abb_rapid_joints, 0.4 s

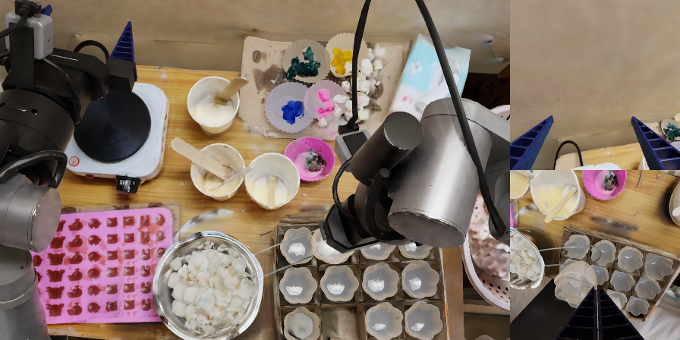R joints -64 -56 39 -118 -88 102 -38, 300 -136 161, -3 16 -99, 33 -93 -16, 4. L joints -23 12 12 -128 17 70 92, 539 219 268, 95 -15 -28, -16 -99 -1, 103. Camera 182 -14 946, 25 2 -97, 6 -100 0
T_ROB_R: MoveAbsJ [-63.6,-55.6,38.5,-117.7,-88.4,101.7,-38.1], vmax, fine, tool0;
T_ROB_R: g_MoveTo 3.6;
T_ROB_L: MoveAbsJ [-23.1,11.6,11.8,-127.7,16.9,69.7,92.3], vmax, fine, tool0;
T_ROB_L: g_MoveTo 103.4;

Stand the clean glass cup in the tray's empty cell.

T_ROB_R: MoveAbsJ [-66.6,-62.1,45.6,-129.6,-93.6,99.1,-44.5], vmax, fine, tool0;
T_ROB_R: g_MoveTo 0.0;
